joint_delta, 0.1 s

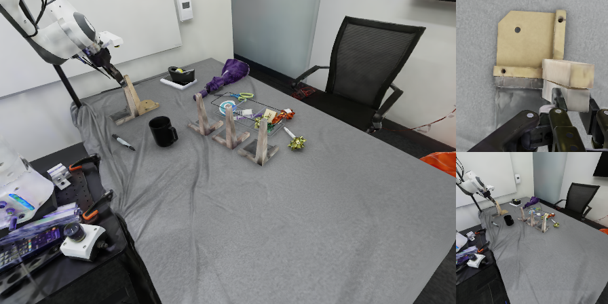R joints 0 13 36 -139 -52 161 -105, 426 343 174, 33 8 -94, 12 -99 -4, 19. Camera 263 -713 611, 40 62 -68, 81 -59 -6

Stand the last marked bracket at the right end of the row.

R467413558453646497408482
